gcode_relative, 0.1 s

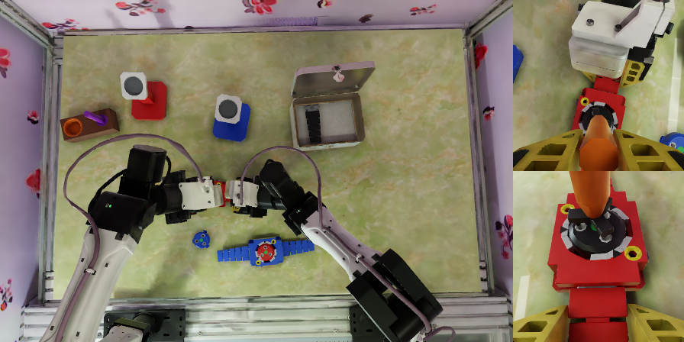R 322 78 14, 7 80 -60, 99 -10 -2, 35. L 324 138 136, 9 -52 -85, -99 -13 -2, 18. Camera 307 20 862, 9 0 -100, -2 -100 0

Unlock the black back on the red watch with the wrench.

T1 G91 G1 X0.0 Y0.0 Z0.0 A0.0 B0.0 C0.0 S19.9
T2 G91 G1 X0.5 Y0.4 Z0.4 A0.0 B0.0 C0.0 S3.2
